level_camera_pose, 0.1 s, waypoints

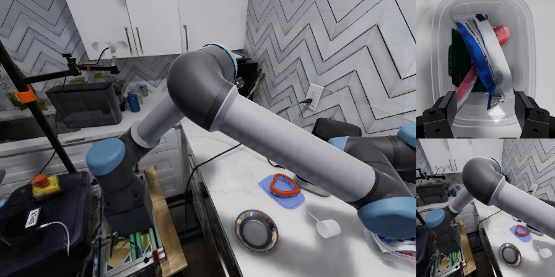R 492 466 240, 25 96 -10, -33 -1 -94, 53. Camera 574, -1 58 82, 100 2 0
R623617310525596490467499406053

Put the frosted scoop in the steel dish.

R610615316518596478431496428065
